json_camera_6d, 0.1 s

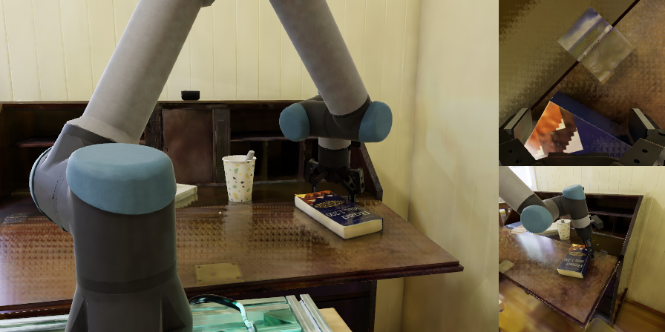R 213 86 1037, 7 90 43, 83 18 -52, 85. Camera 280, 0 -98 -18
{"arm": {"position": [0.213, 0.086, 1.037], "rotation": [0.547, -0.398, 0.736, 0.834, 0.184, -0.520], "gripper": 0.085}}

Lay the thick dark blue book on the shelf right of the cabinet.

{"arm": {"position": [0.210, 0.090, 1.020], "rotation": [0.546, -0.402, 0.735, 0.835, 0.193, -0.515], "gripper": 0.085}}
